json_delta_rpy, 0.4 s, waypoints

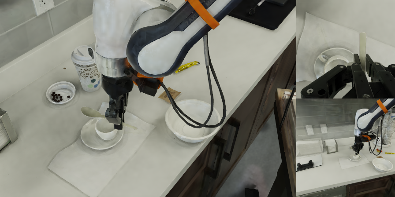R 571 120 116, 1 10 -99, 3 99 10, 10. Camera 407 663 754, 12 -70 -70, -99 -16 0

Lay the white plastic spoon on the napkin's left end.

{"arm": {"position": {"x": 74.9, "y": 110.0, "z": -66.9}, "rotation": {"roll": -5.9, "pitch": 12.8, "yaw": -24.1}, "grip": 0.00}}
